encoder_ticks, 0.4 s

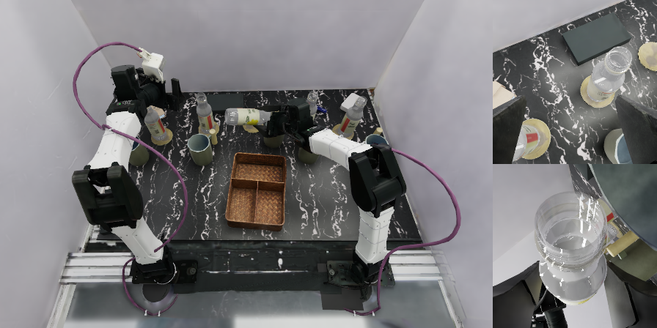R joints 25 117 81 8 -14 110, 504 6 157, 68 57 -45, -59 7 -80, 60. L joints 7 103 92 -13 28 12, 528 308 250, 86 -36 -37, -38 -93 1, 90. Camera -98 44 853, 50 1 -86, 1 -100 -1
2336,3378,2973,2141,1891,3296,60,2130,3221,3093,1898,2363,2184,90

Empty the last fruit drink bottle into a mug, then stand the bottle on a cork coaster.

2337,3345,2942,2175,1849,3306,19,2130,3221,3093,1898,2363,2184,90
